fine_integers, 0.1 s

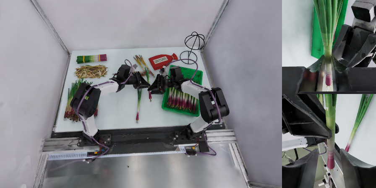R 276 -64 136, 15 90 -42, 0 -42 -91, 42. L 321 -47 131, 22 -88 -42, 2 -43 90, 13. Camera -169 13 963, 45 -1 -89, -5 -100 -1
27642,-6409,13551,-20006,938,-1544,4229,32107,-4718,13064,20082,1605,2102,1278

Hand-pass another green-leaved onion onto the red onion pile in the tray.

27911,-6085,12796,-20037,938,-1574,4228,32107,-4719,13065,20102,1617,2111,1076
